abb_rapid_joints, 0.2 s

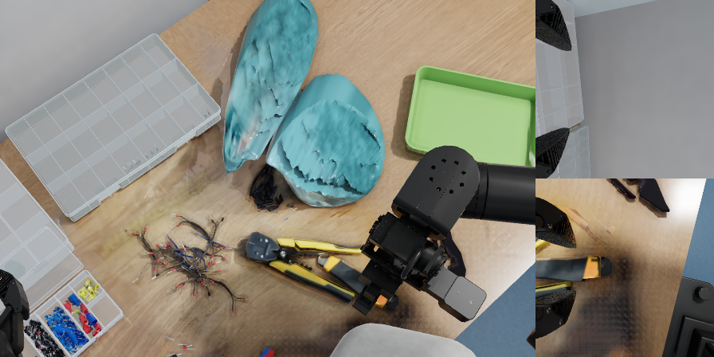R joints -7 -59 31 -119 53 -62 77, 230 -253 41, 1 1 -100, -24 97 1, 55. L joints -2 9 2 -120 9 42 -6, 595 228 231, 96 -14 -26, -14 -99 0, 92. Camera 153 45 1126, 29 -25 -92, -65 -76 0
T_ROB_R: MoveAbsJ [-7.2,-58.9,30.9,-119.0,53.2,-62.4,76.7], vmax, fine, tool0;
T_ROB_R: g_MoveTo 54.6;
T_ROB_L: MoveAbsJ [-1.9,8.7,2.4,-119.8,8.9,42.4,-5.5], vmax, fine, tool0;
T_ROB_L: g_MoveTo 92.4;

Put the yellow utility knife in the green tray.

T_ROB_R: MoveAbsJ [-7.0,-58.5,31.0,-118.5,54.2,-62.8,75.9], vmax, fine, tool0;
T_ROB_R: g_MoveTo 54.1;
